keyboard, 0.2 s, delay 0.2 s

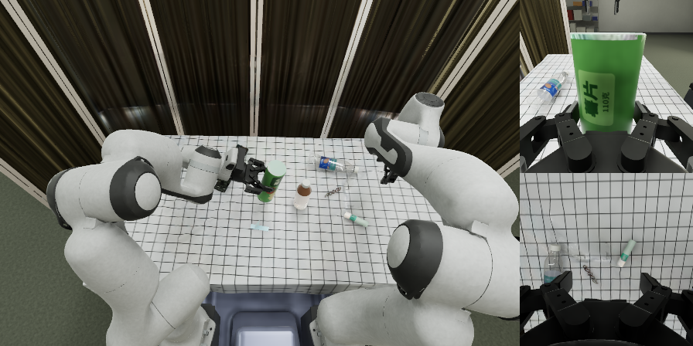R 436 838 560, 0 100 0, -8 0 -100, 85. L 57 921 567, 93 37 -7, -7 -2 -100, 65. Camera 1114, 2 84 55, 100 -2 0

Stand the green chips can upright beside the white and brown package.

L> d1 f16 s2 x40
